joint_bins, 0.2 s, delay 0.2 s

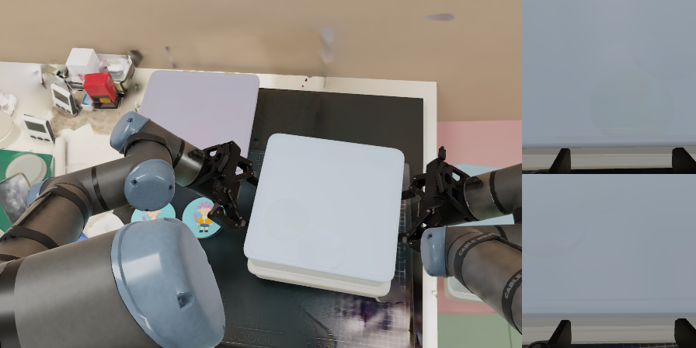R joints -86 -101 -136 -22 132 -74, 428 -172 93, 10 68 -72, 99 -14 0, 87. L joints -70 -100 -123 -71 53 126, 448 97 94, -9 -68 -73, -99 14 -1, 87. Camera 13 -7 987, 49 10 -86, 6 -99 -8

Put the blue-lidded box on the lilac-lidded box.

131 128 131 127 127 132 255 130 127 133 122 129 131 253
